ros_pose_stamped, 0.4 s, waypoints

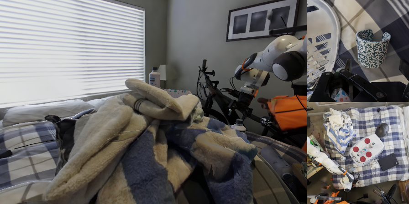R 245 -679 121, 34 32 -88, -86 -28 -44, 89. Camera 439 432 479, 30 -92 -24, -95 -31 1
pose: {position: {x: 0.2451, y: -0.6785, z: 0.1212}, orientation: {x: -0.798, y: 0.552, z: -0.051, w: 0.237}}
gripper: {position: 0.0886}

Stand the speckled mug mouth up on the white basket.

pose: {position: {x: 0.2764, y: -0.6473, z: 0.0134}, orientation: {x: -0.793, y: 0.563, z: -0.046, w: 0.229}}
